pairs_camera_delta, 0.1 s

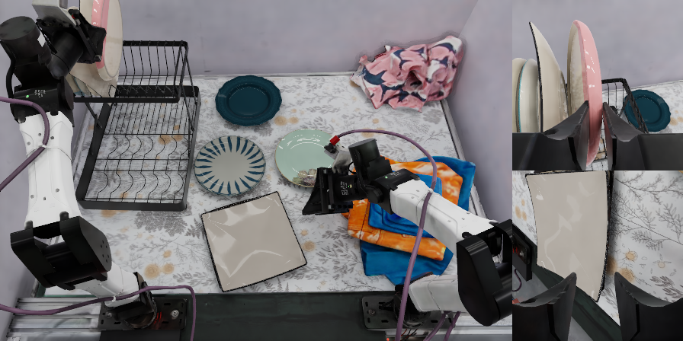R 134 91 941, -68 16 71, 73 8 68, 39. L -321 -285 793, 21 -82 54, 97 13 -19, 12. Camera 964, -2 -52 -86

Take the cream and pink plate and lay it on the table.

R: position x=+0 y=+2 z=+1 rotation rx=-0.6 ry=+0.1 rz=-0.1 grip=+1 | L: position x=-3 y=-5 z=-10 rotation rx=+2.7 ry=-1.8 rz=+0.2 grip=-12
